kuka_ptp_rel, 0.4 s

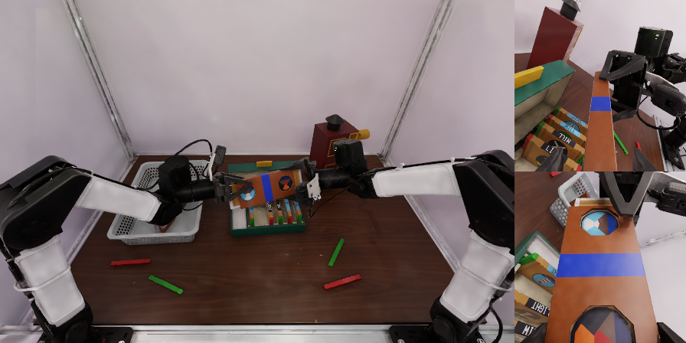R joints 27 101 59 16 -49 -85, 350 -77 183, 19 94 -29, 47 17 87, 79. L joints -35 102 48 49 38 -27, 332 44 201, 30 -95 -7, -81 -29 50, 54. Camera -176 10 659, 77 0 -63, 0 -100 0

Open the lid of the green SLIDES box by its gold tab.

R: GRIP(37.4)
L: PTP_REL {A1 0.07, A2 -0.07, A3 -0.10, A4 -0.01, A5 0.04, A6 0.01}
L: GRIP(54.2)
